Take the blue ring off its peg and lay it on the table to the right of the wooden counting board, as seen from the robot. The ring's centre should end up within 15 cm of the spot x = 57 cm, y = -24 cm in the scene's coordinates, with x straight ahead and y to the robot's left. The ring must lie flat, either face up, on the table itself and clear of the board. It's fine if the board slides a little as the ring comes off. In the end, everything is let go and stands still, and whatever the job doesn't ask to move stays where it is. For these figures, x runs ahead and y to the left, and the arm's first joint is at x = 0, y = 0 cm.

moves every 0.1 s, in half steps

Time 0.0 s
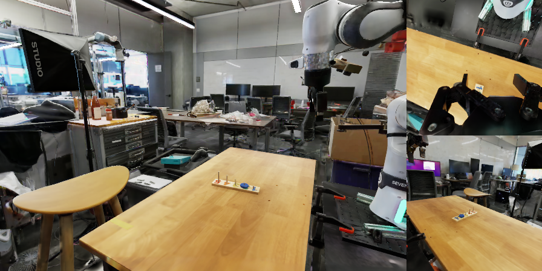C513 R600524431520595522478526406088e699446380

R480518514498502501500
R461536528496504505500
R456538531496504505500
R447548540493506505500
R442552546493506505500
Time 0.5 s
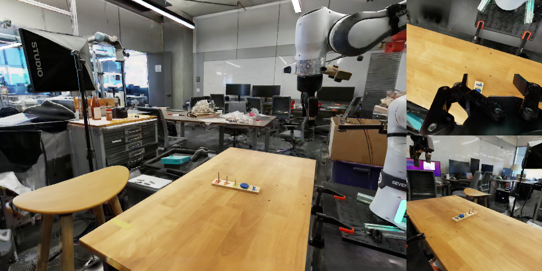C513 R594529435518596520477524406088e693442382

R435556551492508506500
R449544541495506503500
R447544543495506503500
R439542546496506505500
R431548551495508506500
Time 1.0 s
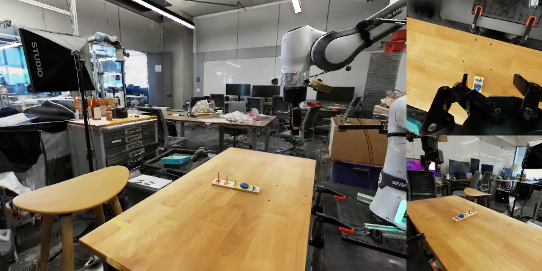C513 R586538440515598516475519405088e682437387

R445536544495508503500
R445542547495508503493
R439546548496506505493
R431554551495508506494
R445542544496506505500
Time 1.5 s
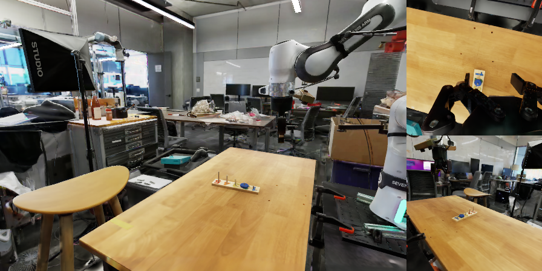C513 R576548447511599512471515405081e668433395

R444546545495506503495
R440550547496506505495
R434558549495508506495
R447546543495506503500
R447552543495506503494
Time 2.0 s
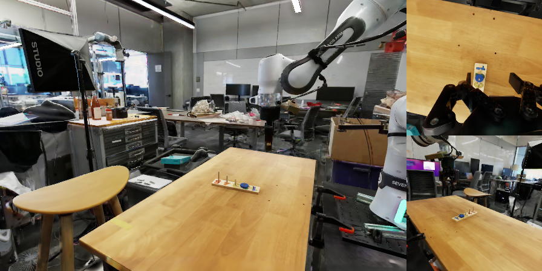C513 R568557453509599509468511406076e656432402

R442556543495506506494
R436564545493508507495
R449552539495506506500
R449558539493506505495
R448564537493506507495
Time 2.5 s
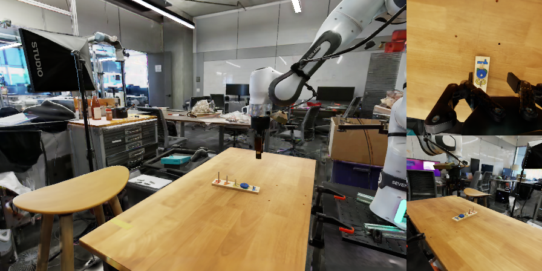C513 R560569459506600506465507407067e642435411

R442572539493506507495
R453558534495504506500
R457564533495504506500
R459566532493504507500
R462566529493504507500
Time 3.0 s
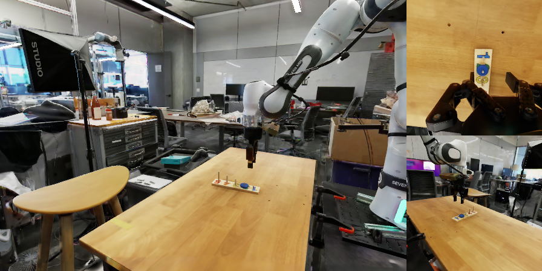C513 R553581463503600502461503408065e631440419

R465562530493502507500
R471544525496502505500
R476536522
R480528517
R483524514
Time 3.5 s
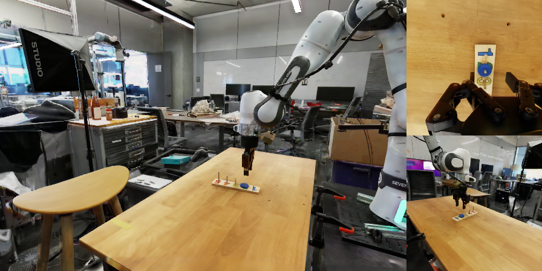C513 R550590465501600500460501408065e624444424

R486522515
R488520514
R488518514
R489518515
R489518515
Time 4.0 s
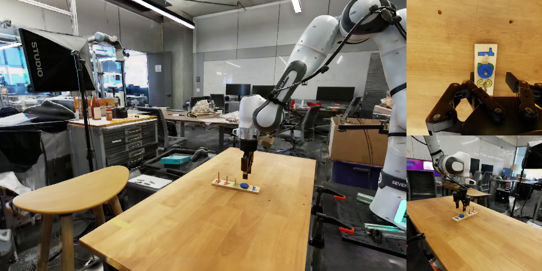C513 R550594465501600500460500408065e622446426

R489514515
R490508514
R490502514
R490498514
R492496513
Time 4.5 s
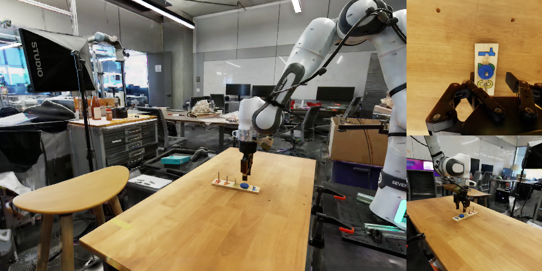C513 R549595465501600500460500408065e620447427

R492498513
R494498512
R495500506
hold
hold
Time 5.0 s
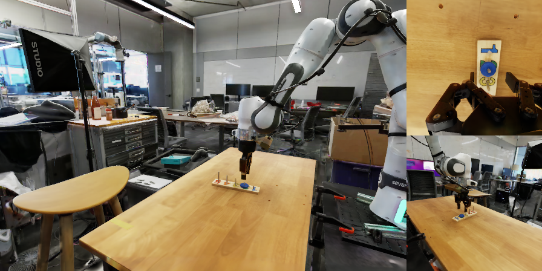C513 R548595467500600500460500408065e620447427

hold
hold
hold
hold
R498516497
R498530497
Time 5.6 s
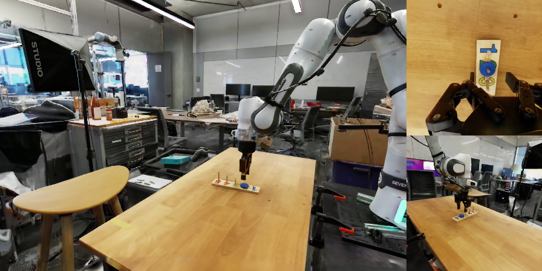C513 R548596467500600500460500408065e619448427

R496538498
R497540500
R497534502
R497526502
R498522504
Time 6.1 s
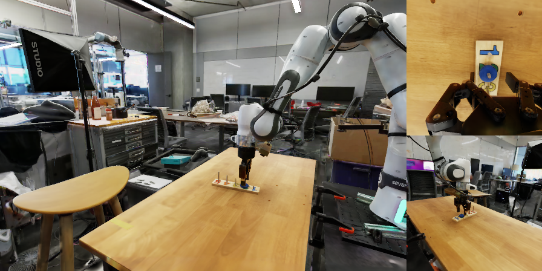C513 R548602466500600500461500408065e616451429

R498520504
R500520503
R498520501
R498514501
R498510501
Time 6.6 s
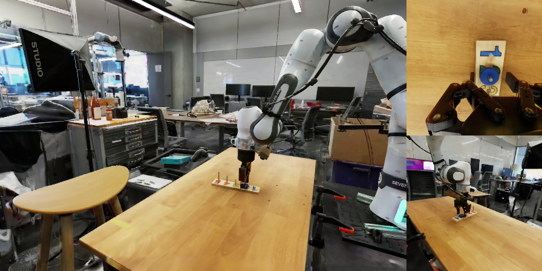C513 R548605466500600500461500408065e614453430

R500504503
hold
hold
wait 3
R500500500500500500460
R500500500500500500460
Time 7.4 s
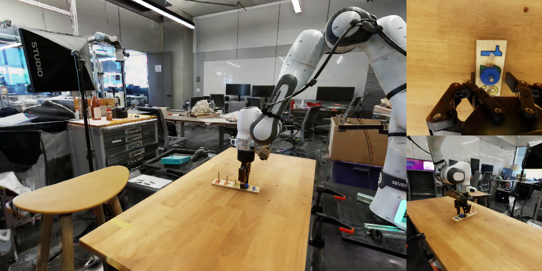C513 R548606466500600500460500408057e614453431

R500500500500500500460
R500500500500500500460
R500500500500500500460
R500500500500500500463
R500500500500500500463
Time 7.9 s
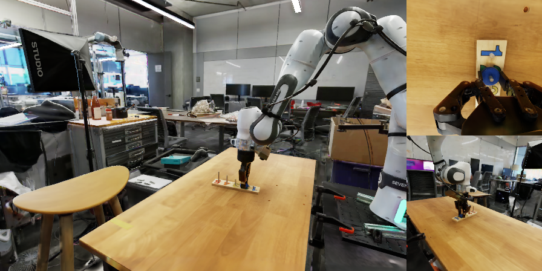C513 R548606466500600500461500408038e614453431

R500500500500500500463
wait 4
R502490499
R503480498
R505460497
R507440495
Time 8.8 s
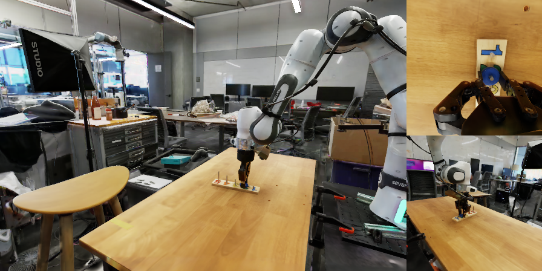C513 R547605467499600500460500408038e614452430

R508414494
R513394491
R516412488
R520438486
R524466483
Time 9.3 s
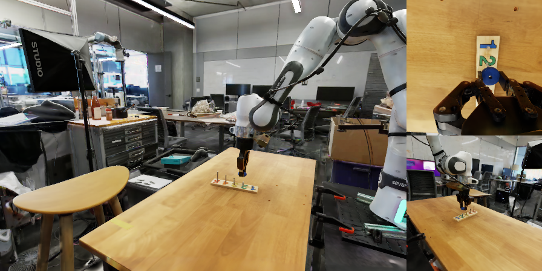C513 R546592468499600501460501408038e620447427

R524486483
R518492484
R510494490
R503494493
R499496498
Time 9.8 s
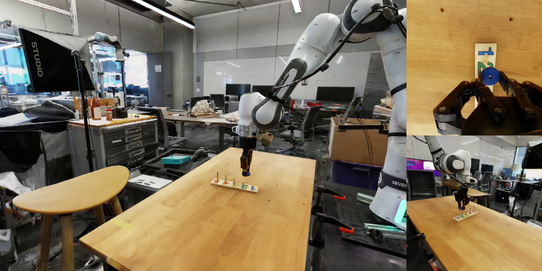C513 R549591466500600500460500408038e623445425

R497498500
hold
hold
hold
hold
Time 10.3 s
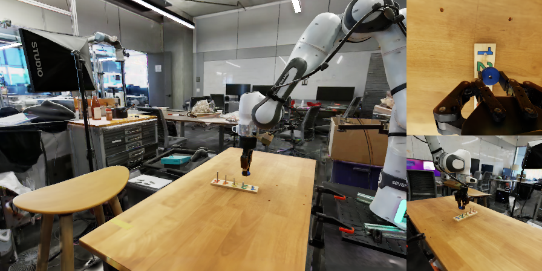C513 R549591466500600500460500408038e623445425

hold
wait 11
R507498527
R514494551
R523492577
R529492592
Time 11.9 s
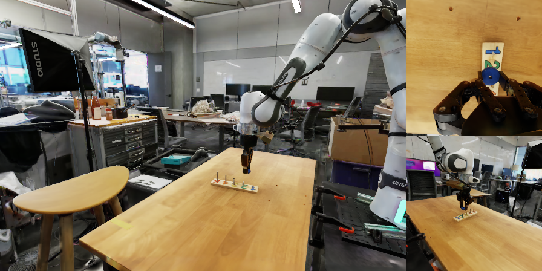C513 R551590472500600500461500408038e624445427

R528494588
R525498587
R524502586
R524504589
R524508593
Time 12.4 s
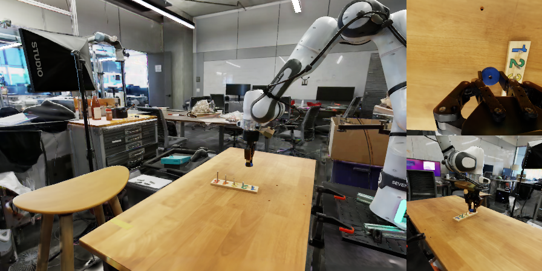C513 R557588489499600500460500408038e625446432

R526510595
R526512595
R524518593
R523522594
R522526593
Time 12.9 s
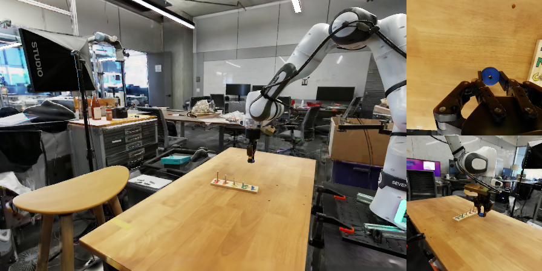C513 R563590506499600500460500408038e625450439

R520536591
R521546588
R519552585
R514558571
R508558556
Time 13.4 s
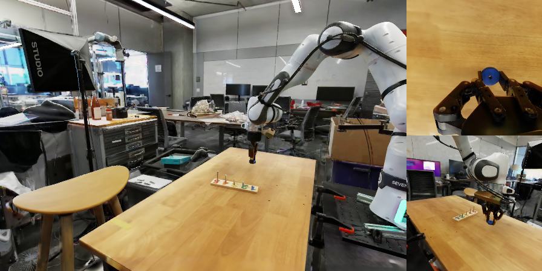C513 R569597520500600499460499408038e624457448

R500554542
R496546532
R494540526
R493534522
R494530519
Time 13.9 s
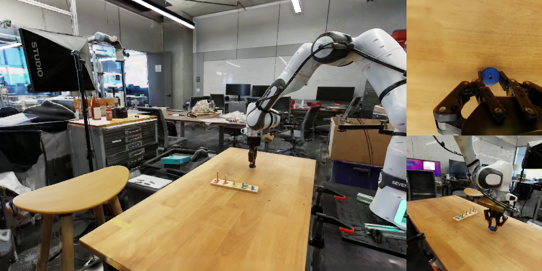C513 R570604524501600498460498408038e622462453

R494526516
R494522516
R495522513
R495522513
R495520513
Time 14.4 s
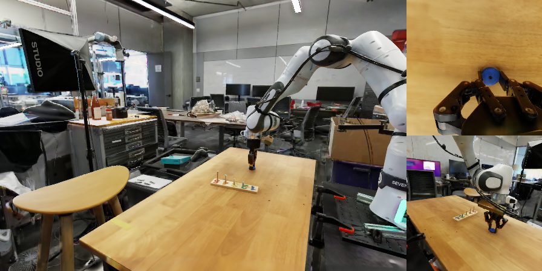C513 R570607524501600498460498408038e621464454

R495516513
R495510513
R495506513
R494506512
R497506510
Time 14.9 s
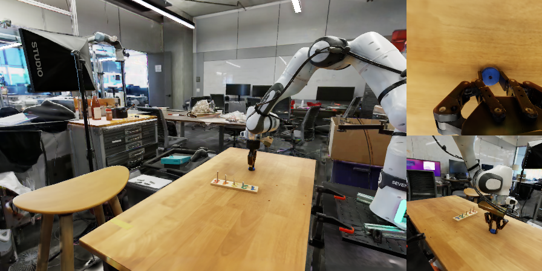C513 R569608525500600499460499408038e621465455

R497506507
R500504503
hold
hold
hold
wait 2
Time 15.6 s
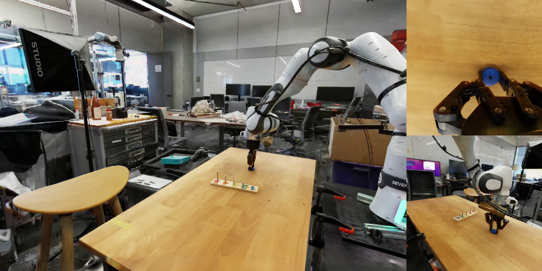C513 R569609526500600500461500408038e620466455

hold
hold
R500502500500500500527
R500500500500500500527
R500496500500500500527
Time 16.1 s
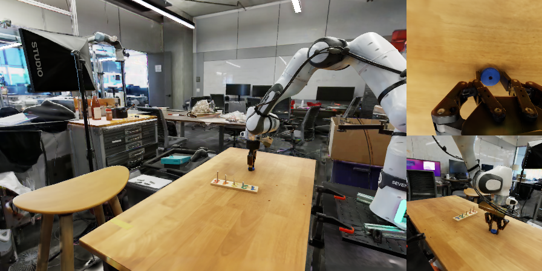C513 R569609526500600500461500408050e620466455

R500490500500500500520
R500464500500500500510
R498440501
R499400498
R503364493
